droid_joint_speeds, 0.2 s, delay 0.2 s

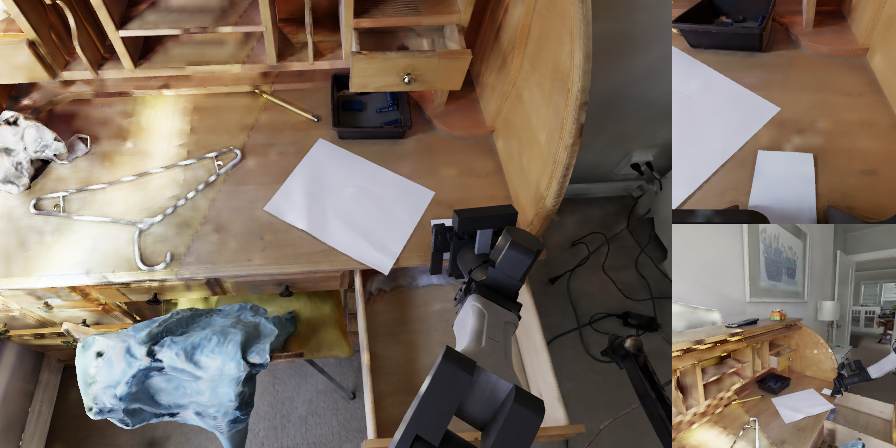R joints -35 127 81 11 -32 -21, 495 -254 184, 87 4 -49, 5 -100 1, 74. Camera 156 -11 912, 48 -3 -87, -6 -100 0

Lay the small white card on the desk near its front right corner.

[-0.07, -0.33, -0.20, 0.15, -0.08, 0.29, 0.16]
